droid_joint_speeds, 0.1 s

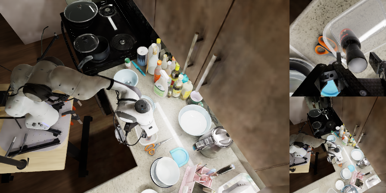R joints -13 31 -5 -92 4 130 2, 686 -211 87, 9 -4 -100, 35 94 0, 55. Camera 620 -546 1185, 5 46 -88, 100 -9 2

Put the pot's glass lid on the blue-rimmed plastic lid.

[0.01, -0.12, -0.01, 0.02, -0.02, -0.15, 0.01, 0.21]
